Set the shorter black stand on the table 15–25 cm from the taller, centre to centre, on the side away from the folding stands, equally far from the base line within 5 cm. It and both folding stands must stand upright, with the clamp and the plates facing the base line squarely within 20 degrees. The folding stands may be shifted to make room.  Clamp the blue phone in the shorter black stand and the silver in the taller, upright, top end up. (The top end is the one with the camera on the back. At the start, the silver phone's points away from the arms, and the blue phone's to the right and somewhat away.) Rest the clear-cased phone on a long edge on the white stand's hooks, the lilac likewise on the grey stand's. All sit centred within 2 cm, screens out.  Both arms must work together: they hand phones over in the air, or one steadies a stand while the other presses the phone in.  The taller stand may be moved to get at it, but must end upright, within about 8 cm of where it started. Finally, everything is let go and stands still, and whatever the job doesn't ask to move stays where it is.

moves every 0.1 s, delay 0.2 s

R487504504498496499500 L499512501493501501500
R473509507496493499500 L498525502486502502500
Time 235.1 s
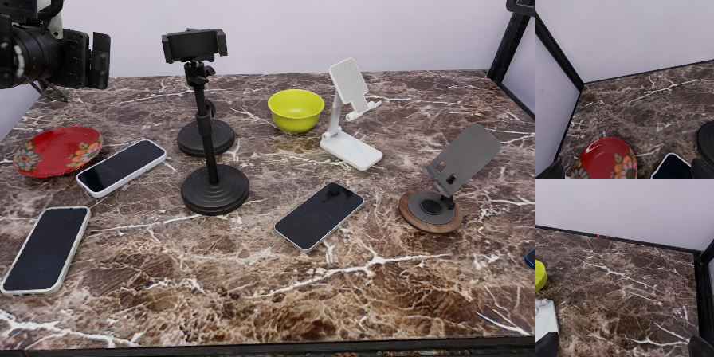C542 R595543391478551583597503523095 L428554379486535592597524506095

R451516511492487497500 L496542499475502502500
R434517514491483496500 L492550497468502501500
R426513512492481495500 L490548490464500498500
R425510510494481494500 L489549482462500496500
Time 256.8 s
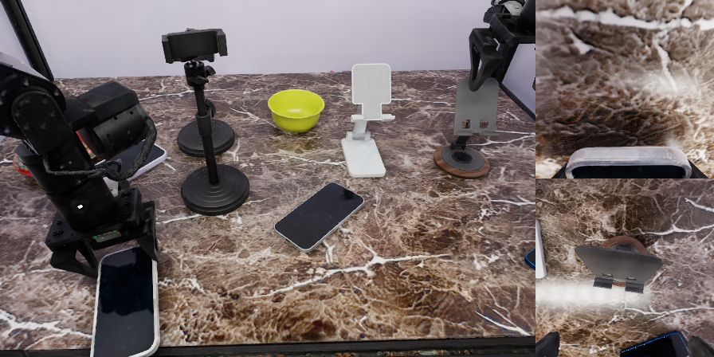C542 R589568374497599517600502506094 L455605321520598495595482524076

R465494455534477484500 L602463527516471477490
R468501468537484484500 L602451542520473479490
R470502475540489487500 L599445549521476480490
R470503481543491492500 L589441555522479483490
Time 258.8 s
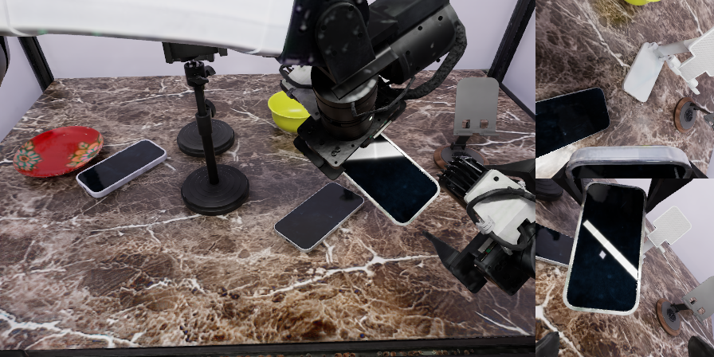C542 R553580327467532589565440546094 L527576352523579557571447545076

L507483503502500493490
L503487501501500496490
L501488500
L499490500
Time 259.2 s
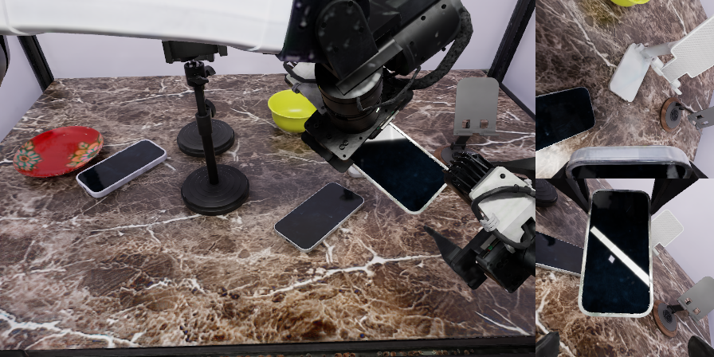C542 R553579327467529590567440544094 L530574354527576559568441544076

L499491500
L498494500
L498498499
L498503499
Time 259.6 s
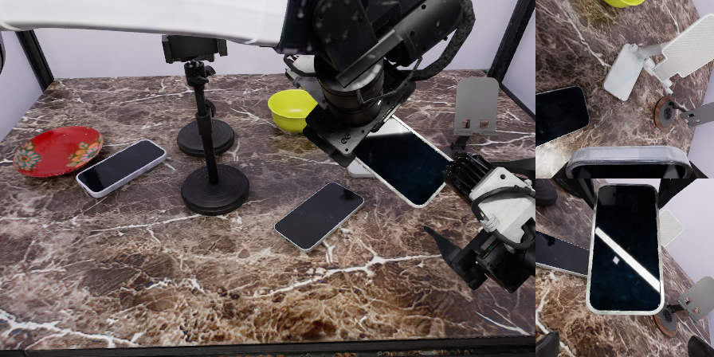C542 R554579327467529590567440544094 L530571354529575560566439544076

L498505499
L498505500
L498505499
L499505499
L499505499
L499505499
L499504500
L500504500
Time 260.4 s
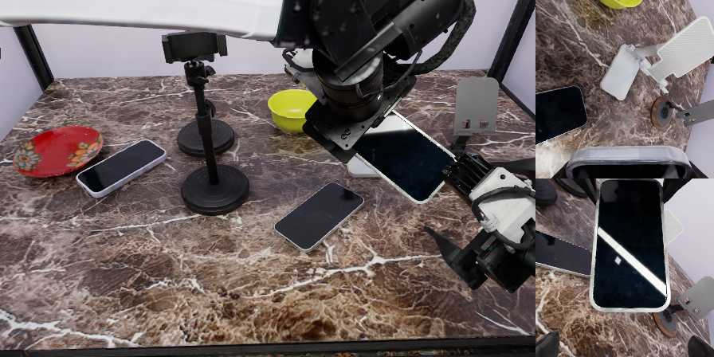C542 R554579327467529590567440544094 L530570354529575560566439544076

L500504500
L500503500
R494500510 L500503500
R490499520500499500500 L500503500
R485499530 L501503500
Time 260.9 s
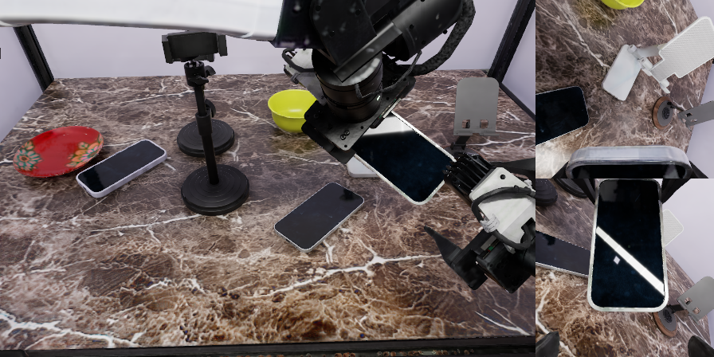C542 R553579327467529590566439544094 L530570354529575560566439544076

R480498535500497502500 L501503499
R477497528500495503500 L501503499
R478497522501494504500 L501503500
R482493511501495505500 L500503500
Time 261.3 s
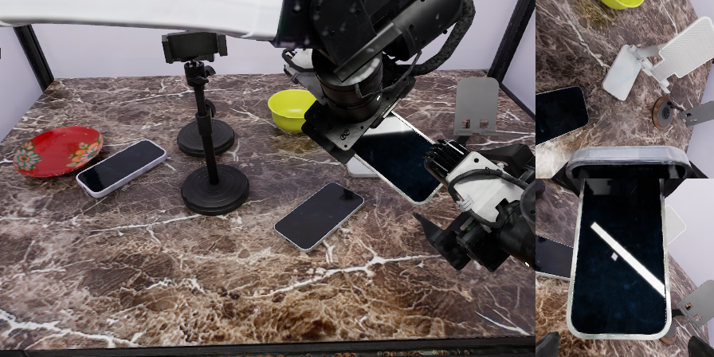C542 R552581336470531590565438543094 L530570354529575560566439544076

R486490506502496506500 L500503500
R491491504501498506500 L501503499
R494493504501499505500 L501503499
R496495504500500504500 L500503500
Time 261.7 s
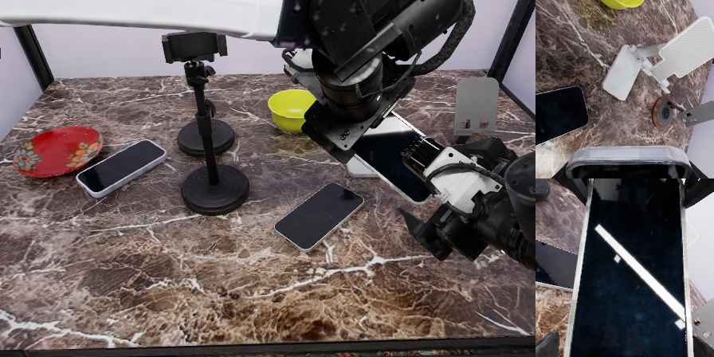C542 R548582339467531589563437546094 L530570354529575560566439544076

R497496504500500503500 L500503500
R498497503500501503467 L500503500
R498497502500500502467 L501502499
R499498501500500502479 L501502500
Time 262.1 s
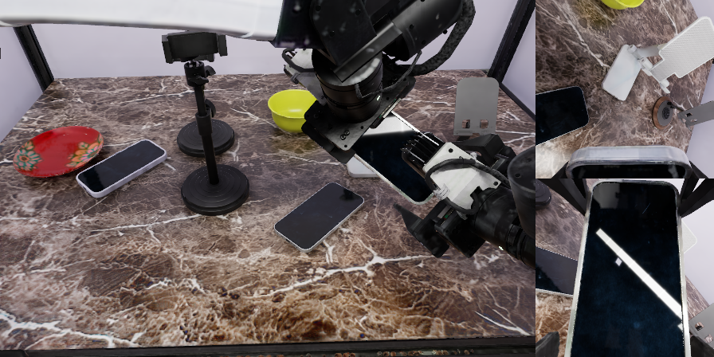C542 R548581339465530589564439546088 L530570354529575560566439544076

R498498500500500501486 L501502500
R498498500500500501486 L501502500
R498498500500500501486
R498498500
R499498500
R499498500
R499498500
R499498500
R499498500
R499498500
R499498500
R499498500
R499498500
R499498500
R499498500
R499498500
R499498500
R498498500
R498498500 L501500500500500500519
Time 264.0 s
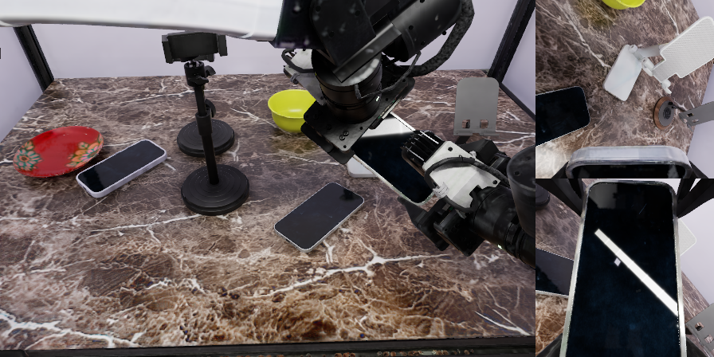C542 R548581340466530589565439546076 L529570354529575559567440544076

R498498500 L500500500500500500519
R498498500 L500500500500500500517
R499496501 L496504499
R499496501 L491494491
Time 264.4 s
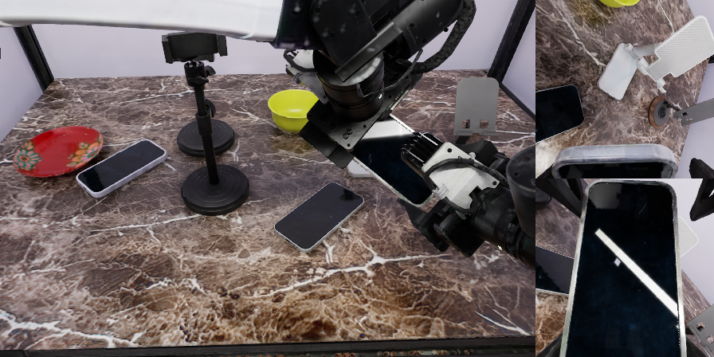C542 R548581340465531588564439547076 L531570354531574560565438544093

R499496501 L487485483500500503500
R500497501 L467479470501503509500
L445474458502506515500
R511498511500497495490 L421470454505509521500
R521497523501494490490 L409466457508510524500
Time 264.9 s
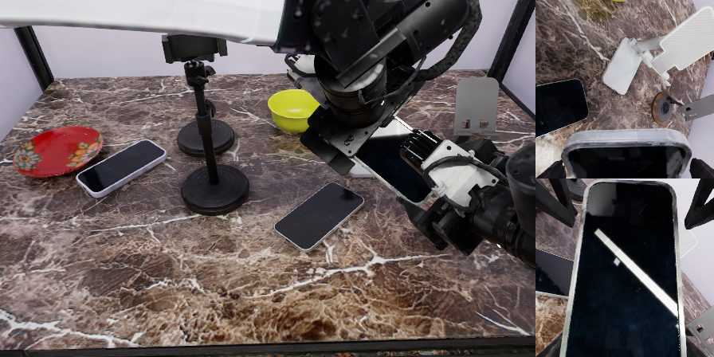C542 R547581340465531588564439547076 L529570349530576558567440543094

R534493535502487484490 L403472464510512526500
R540495536503480477490 L401482469510513530500
R533501534502471471490 L397494476509515533500
R518505530500464468490 L395499481507516535500
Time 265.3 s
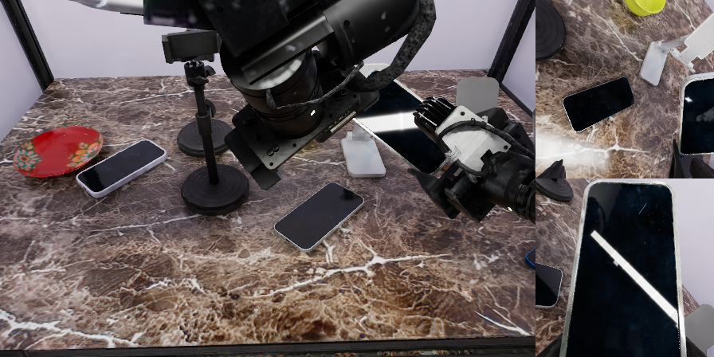C542 R554574350466529590564437544076 L508563334524578558580451534094

R493501537497457469490 L393505492504519536500
R474485546496451474490 L393508499500521536500
R459474549497452483490 L397516512494523535500
R456472545498456490490 L400523520487525535500
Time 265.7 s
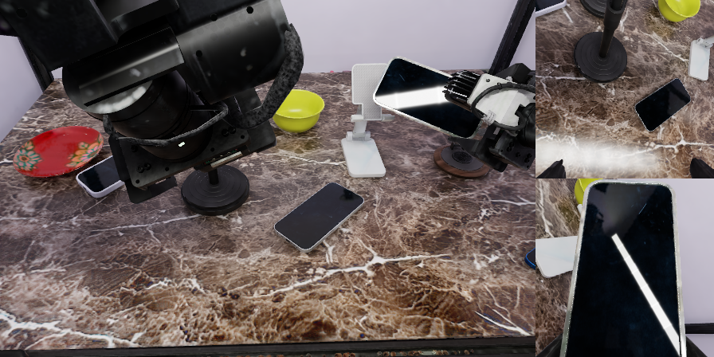C542 R568572367462540583537424554076 L481564327512581557594472519094

R461483525498464495490 L410530525480527532500
R469493512497472497490 L421534524475530529500
R482503499496481499490 L434535525472534522500
R489506492496487500490 L444533526471537515500
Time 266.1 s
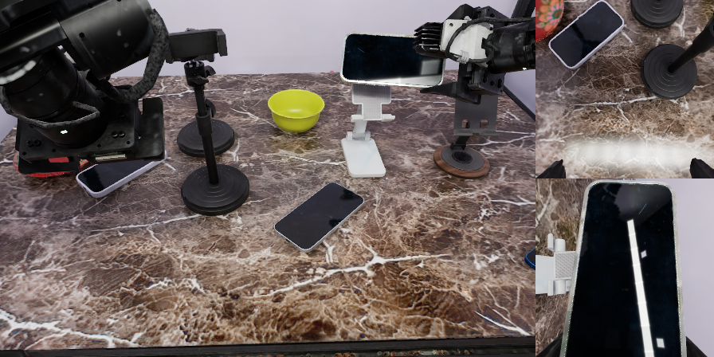C542 R558563385442548566508423563076 L452570336497588547600499508094

R493504491497491501490 L459531538471542509500
R495502492498493502490 L471530549472545505500
R496500494499494502490 L493522564477547501500
R496499495499495503490 L509513575483546497500
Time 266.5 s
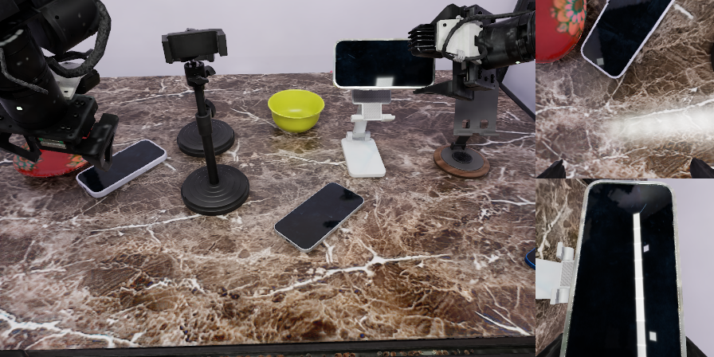C542 R555565385438551559500424565076 L431581348491597521598513486094

R496499496499495502490 L521507572489542496500
R496499497499496502490 L523506563490536496500
R497500498 L517505538490528498500
L509503520490521499500
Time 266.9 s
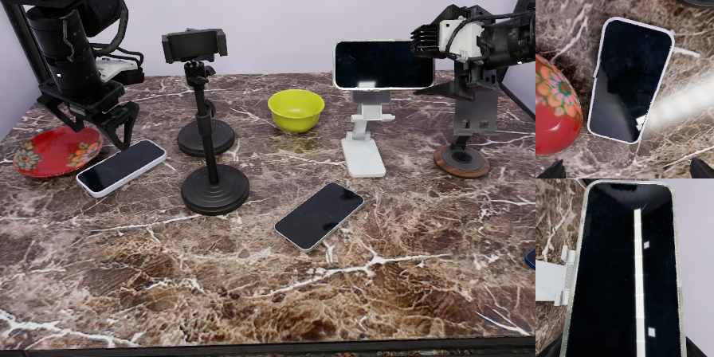C542 R555564384435551557499425566076 L433588375497600509586508450094

L501499500491513500500
L497496490492508500500
L495494487493505500500
L495494487494503500500
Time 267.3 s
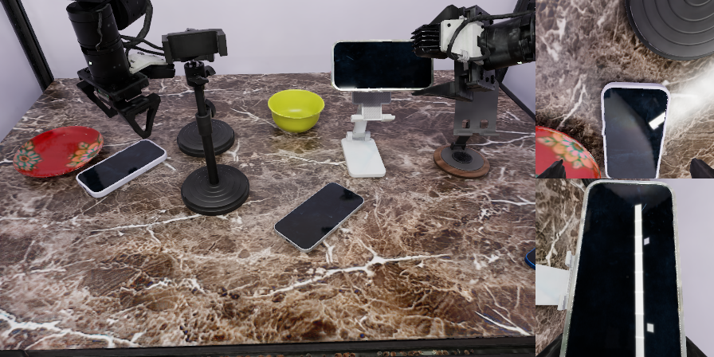C542 R554564383433550555498425566076 L437591386499600507576505435094

L495494489494503500500
L495494489495502500500
L496494491495502500500
L497496492496501500500
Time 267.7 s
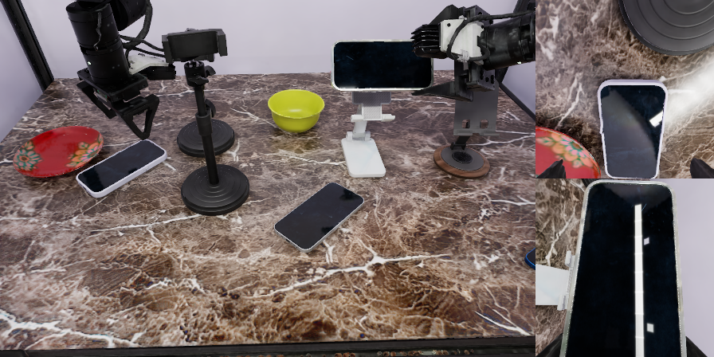C542 R554564383433550555498425566076 L437591385499600505574504433094

L498497494
L499499497
hold
hold
